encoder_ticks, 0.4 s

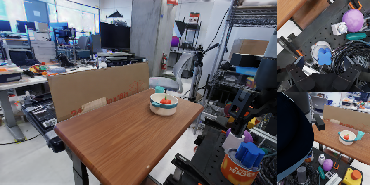R joints -196 -106 145 -130 -90 23, 314 48 131, 1 0 -100, -63 -78 0, 85. Camera 354 406 300, 59 -71 -37, -75 -66 8
-185,846,3702,567,1024,2307,85

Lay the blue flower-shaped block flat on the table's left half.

-178,853,3725,541,1024,2313,85
